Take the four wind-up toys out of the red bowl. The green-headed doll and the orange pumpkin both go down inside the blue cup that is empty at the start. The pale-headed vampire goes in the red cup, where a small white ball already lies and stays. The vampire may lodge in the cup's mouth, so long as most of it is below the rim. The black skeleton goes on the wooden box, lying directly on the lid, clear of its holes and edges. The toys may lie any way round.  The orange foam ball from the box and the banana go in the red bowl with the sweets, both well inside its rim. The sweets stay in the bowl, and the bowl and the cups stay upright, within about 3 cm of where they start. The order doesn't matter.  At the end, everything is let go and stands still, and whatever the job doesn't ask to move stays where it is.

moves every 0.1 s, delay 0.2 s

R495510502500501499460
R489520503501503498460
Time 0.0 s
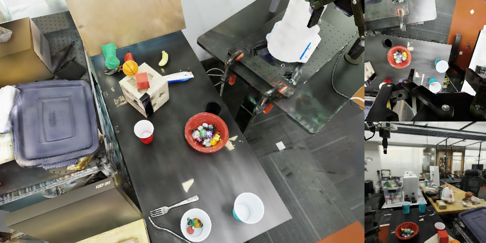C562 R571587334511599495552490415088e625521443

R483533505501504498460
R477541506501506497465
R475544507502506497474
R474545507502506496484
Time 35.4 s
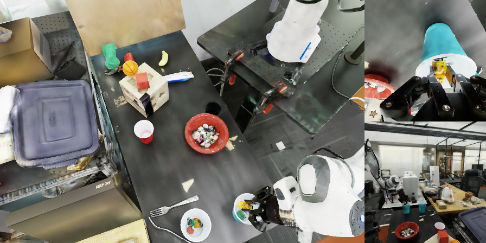C562 R553713280455588519462501408026e621577346

R499507498498502498490
R499507498498502498514
R499506498498502499511
R499503498499502499511
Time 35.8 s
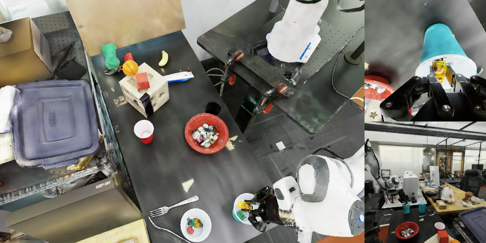C562 R553713280456588519461500408026e620577346

R499501498
hold
hold
hold
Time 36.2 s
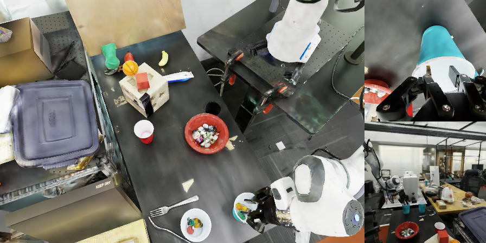C562 R553714279458589518459499409037e618577346

hold
hold
hold
hold
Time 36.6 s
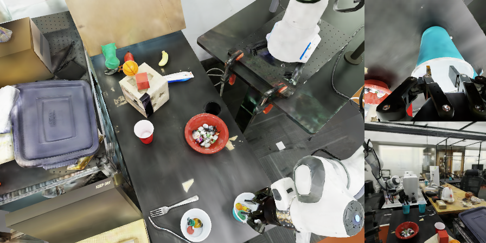C562 R553714279458589518459499409037e618577345

hold
hold
hold
hold
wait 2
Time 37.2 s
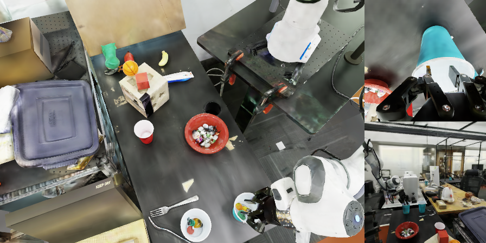C562 R553714279458589518459499409037e618577346

R500487500
R500475499
R497457506499501499500
R495442514497503497500
R490450530496506494500
R487463545496508492500
R485479555495508490500
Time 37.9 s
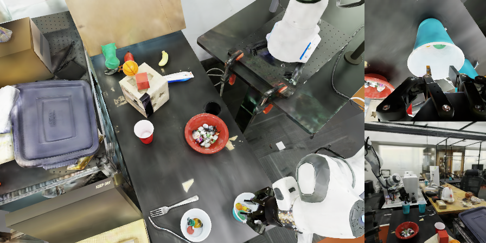C562 R550706278457589517458497410037e618572347

R490490545495505491500
R490497545494505490500
R491500543493506489500
R490501546492507488500
